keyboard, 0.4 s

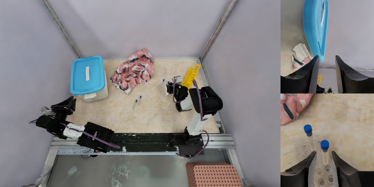R 201 788 514, -27 18 95, 96 2 27, 25. L -446 644 323, -5 7 100, 1 -100 7, 28. Camera 859, -3 87 48, 100 3 0

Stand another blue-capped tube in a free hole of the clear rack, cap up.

R> a29 f11 s48 k18 e6 j5 x1
